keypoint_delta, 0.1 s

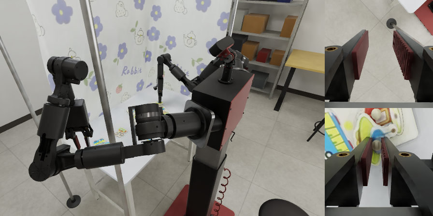R -22 888 1408, -2 100 -3, -10 3 100, 11. L -328 590 581, -1 100 3, 99 1 15, 31. Camera 931, 0 56 83, 100 0 0

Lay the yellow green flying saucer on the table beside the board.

R570500537499500514506499493 L500500500504500501495500499
